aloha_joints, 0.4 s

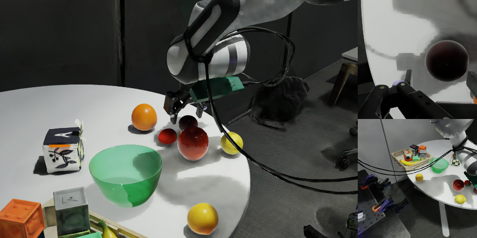R joints -27 63 -4 -75 9 155 -2, 689 -409 33, 26 -15 -95, 54 84 1, 77. Camera 197 559 576, 42 -79 -45, -88 -47 0
[-0.470, 1.096, -0.077, -1.311, 0.149, 2.712, -0.038, 0.87]

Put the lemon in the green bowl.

[-0.478, 1.013, -0.070, -1.400, 0.140, 2.675, -0.095, 0.86]
